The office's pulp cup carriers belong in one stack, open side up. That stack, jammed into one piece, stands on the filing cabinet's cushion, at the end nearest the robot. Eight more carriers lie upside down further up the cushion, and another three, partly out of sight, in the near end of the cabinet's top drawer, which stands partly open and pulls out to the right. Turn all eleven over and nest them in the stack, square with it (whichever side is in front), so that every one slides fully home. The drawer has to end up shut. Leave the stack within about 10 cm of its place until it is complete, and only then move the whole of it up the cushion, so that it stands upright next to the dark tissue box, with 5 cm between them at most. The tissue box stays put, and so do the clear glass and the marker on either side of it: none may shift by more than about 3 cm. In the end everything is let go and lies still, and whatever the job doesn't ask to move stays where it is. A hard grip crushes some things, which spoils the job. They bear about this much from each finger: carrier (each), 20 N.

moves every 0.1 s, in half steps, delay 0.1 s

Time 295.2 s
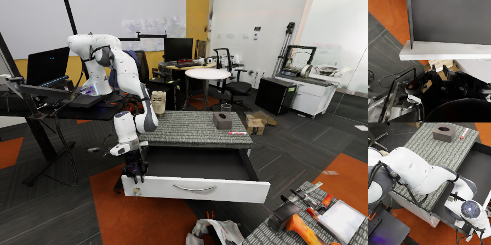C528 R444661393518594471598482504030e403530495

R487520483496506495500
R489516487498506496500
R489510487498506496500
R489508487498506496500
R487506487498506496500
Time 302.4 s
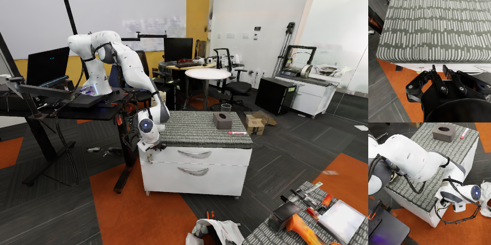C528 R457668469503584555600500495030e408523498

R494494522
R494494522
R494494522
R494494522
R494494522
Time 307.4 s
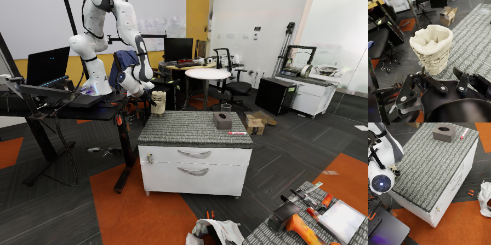C528 R439617552539570559565524428088e401456525

R460558513489508507500
R466556499489504507500
R475554488489504507500
R480548483488502505500
R480544483488502505500
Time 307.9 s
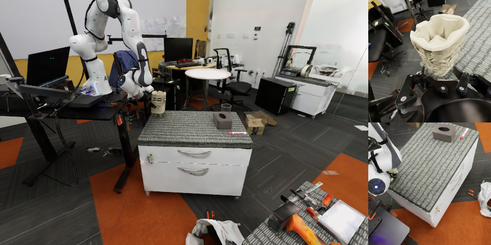C528 R438624557540571558562525426088e406461525

R477536484488502505500
R476534486490502506500
R476532486490502506500
R478534487489500503500
R478532487489500503500
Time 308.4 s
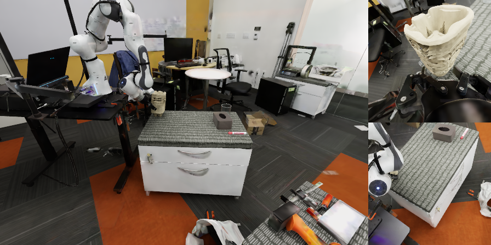C528 R438628557540571558562525426088e409465524

R476526486488500505500
R474522485490502506500
R473518482490502506500
R473514482488502505500
R473514482488502505500
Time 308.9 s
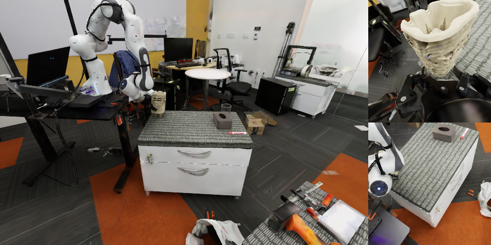C528 R439630557540571558562525426088e410467525

R473512482490500506500
R476508486492500505500
R483502490
R491500495
R497496498
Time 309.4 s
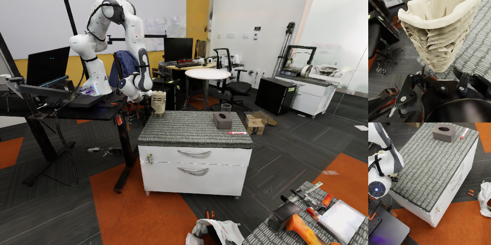C528 R435632555539575554561523424088e410467525

R500496500
R503494499
R503494499
R503494499
R503494499
R503496499
R500496500
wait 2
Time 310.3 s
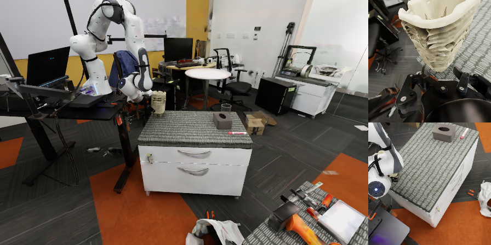C528 R435631555539575554561523424088e410467526

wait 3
R503516502
R506530506
R511530509
R517532515
R520528517
R522526518
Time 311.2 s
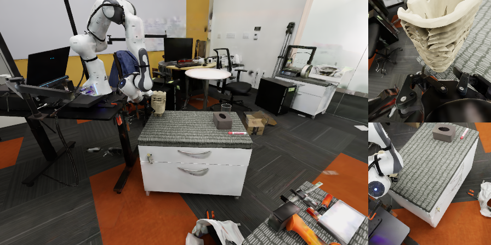C528 R436632556539575554561523424088e411468526

R523524516
R522522513500502500500
R528522512502508501500
R531522511502512501500
R540522514502516501500
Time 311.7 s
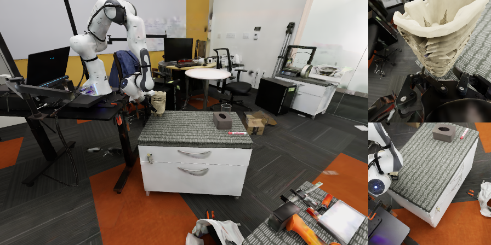C528 R440632558541574553559522422088e412468528

R547522514501518503500
R564522514502522501500
R574522513502526501500
R580522510503528499500
R581524508504528498500
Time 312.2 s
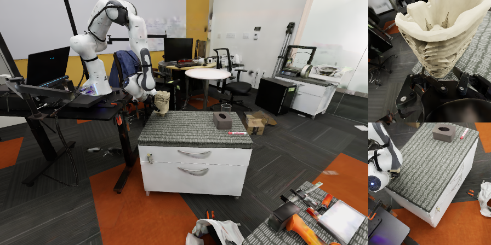C528 R449632559549574546548521415088e413469529

R581526504504526498500
R582526502504526498500
R584526499505526496500
R585526497505526496500
R585526494505526496500
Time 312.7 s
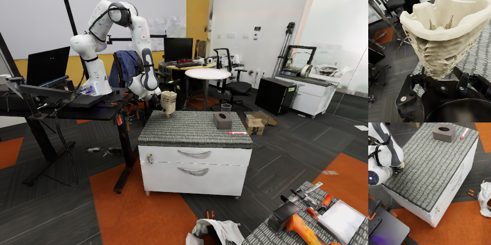C528 R462632559559571539536520409088e414471532

R583526493505526496500
R584526491505524496500
R582526490506524494500
R583528486505522496500
R584528484505522496500
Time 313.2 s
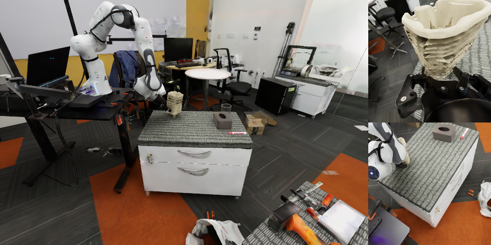C528 R475631557566568530524519405088e416473533

R583528481504522498500
R581530480504522500500
R578530478503520502500
R577532476502520504500e523546516
R576532473502518504500e525548517
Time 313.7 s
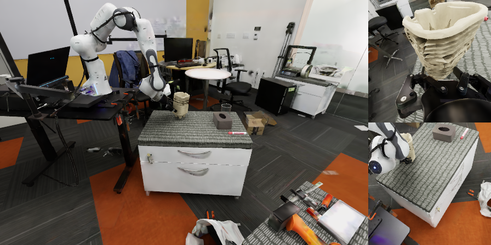C528 R488631554571566523513519403088e418476534

R577532468502516504500
R576534466501514503500
R576536461501512503500
R574536458501510503500
R573538455502508504500
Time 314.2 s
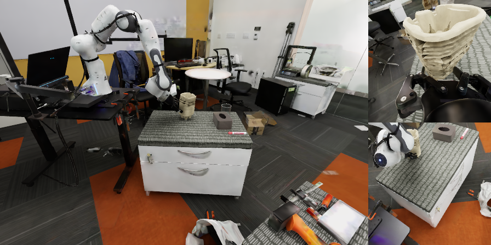C528 R501630549573566518506519402088e419480536

R573538455502504504500
R573538455e522564499
R572536452e520566498
R572538452
R571538454
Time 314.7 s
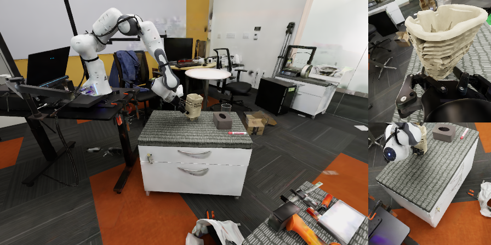C528 R513630542573566517505520402088e421485535

R568538459
R553540466
R545540466
R539540469
R536538470
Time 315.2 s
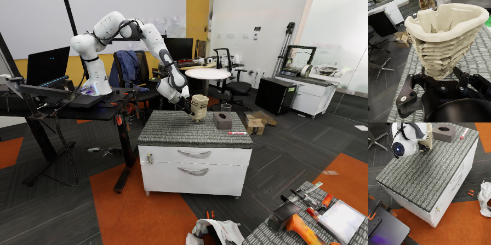C528 R522630537573567517505519402088e423490535

R533536471
R527536474
R523534476
R522534478
R522534478
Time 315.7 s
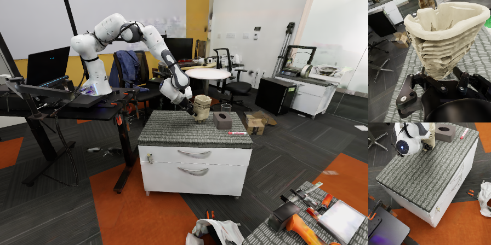C528 R526631535572567517505519402088e424494534

R519532479
R516534481
R512534484
R509534484
R506532485
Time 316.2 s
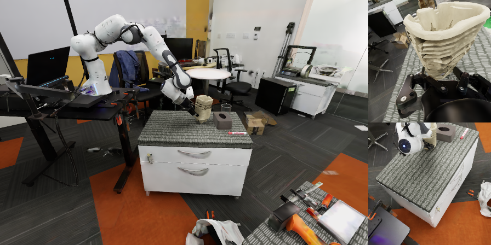C528 R528631534572567517505519402088e424496534

R504532486
R504532486
R503532488
R503528488
R502522489
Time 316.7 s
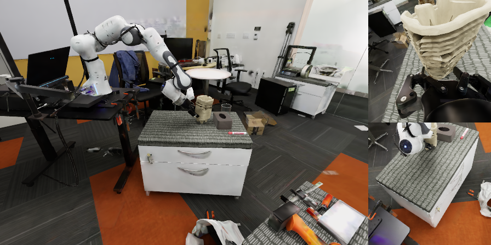C528 R529633533572567517505520402088e424498533

R503512495
hold
R502494504
R500494504
R500494504
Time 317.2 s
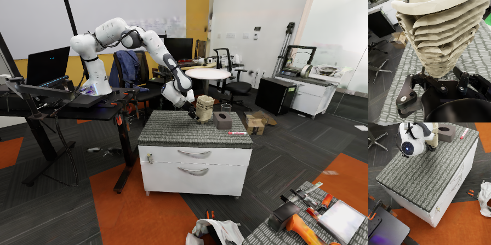C528 R529636532572567517504521402088e424501532

R500494504
R500494504
R498494503
R498494503
R498494503
R498494503
R498496503
R497496501
R496498500
R494500499
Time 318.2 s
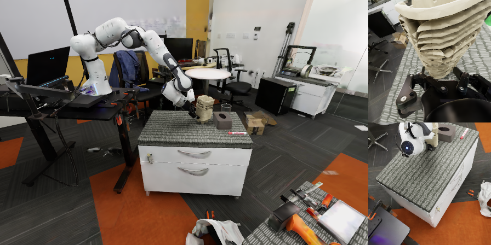C528 R530635532572567517504521402088e424500532

R494500499
R494500499
R494500499
hold
hold
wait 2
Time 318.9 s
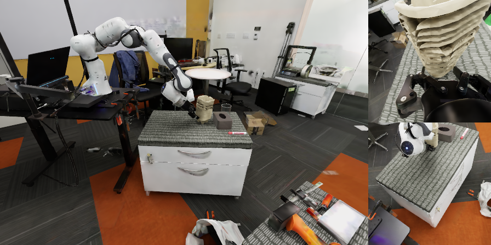C528 R529635532572568517504520402088e424500532

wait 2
R498500499
R494500499
R482498499
R473494498
R452480499
R434464498
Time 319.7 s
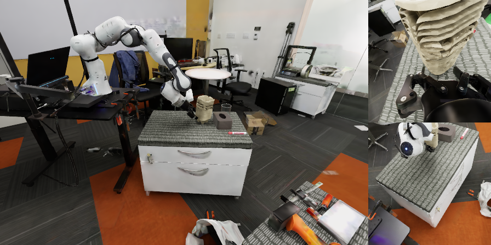C528 R525635532571568518504521402088e423496532

R444462497
R440442495
R439426497
R439410497
R440396495499500495500
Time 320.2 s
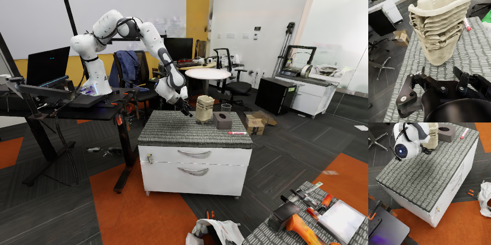C528 R514628532570569518504521402088e420485532

R458418496499500495500
R475444499499500495500
R489470503499500495500
R500488504500500493500
R505496503500498493500
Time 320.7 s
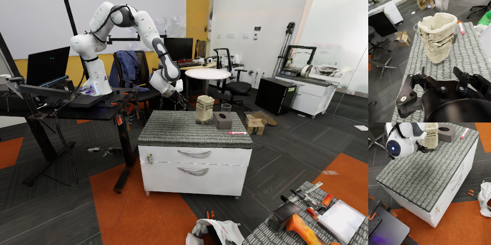C528 R508617531570569517503521402088e416473531

R509498501497498494500
R508498498
R508498498
R506500501
R504502500
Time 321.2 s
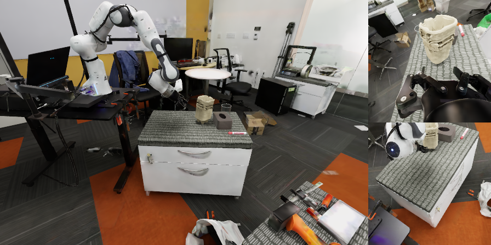C528 R509617531572567517504520402088e415473530

R503502502
R503504499
R503504499
R503504499
R503504499
R503504499
R503504499
R503504499
R503504499
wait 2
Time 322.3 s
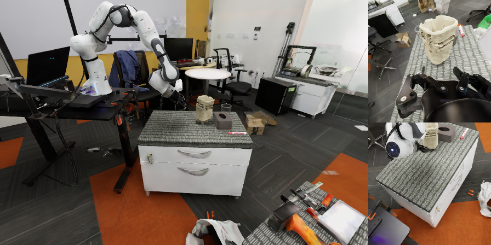C528 R509617531572567517504520402088e415473530

hold
hold
hold
hold
hold
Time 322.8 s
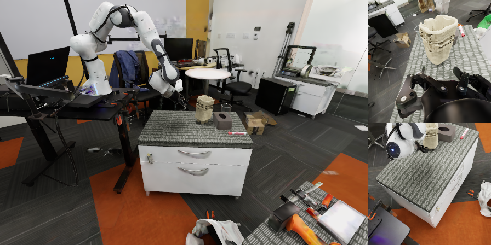C528 R509617531572567517504520402088e415474530

hold
hold
hold
hold
hold
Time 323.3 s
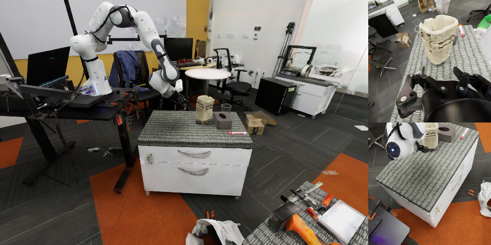C528 R509617531572567517504520402088e415474530

hold
hold
hold
hold
hold
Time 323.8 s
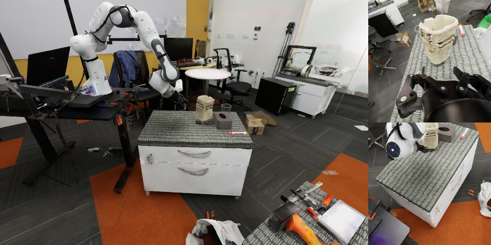C528 R509617531572567517504520402088e416474530

done
